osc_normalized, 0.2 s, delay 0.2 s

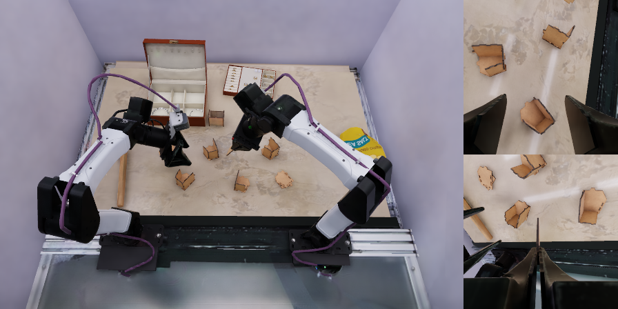R 230 -20 218, 32 31 -90, -29 -87 -40, 2. L 232 132 157, 10 -85 -52, -94 -25 22, 69. Camera -193 -7 960, 47 0 -88, 3 -100 2

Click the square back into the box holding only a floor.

[0.023, -0.007, -0.169, -0.084, -0.004, -0.079, 1.00, 0.001, -0.002, 0.002, 0.002, -0.002, -0.002, -0.59]
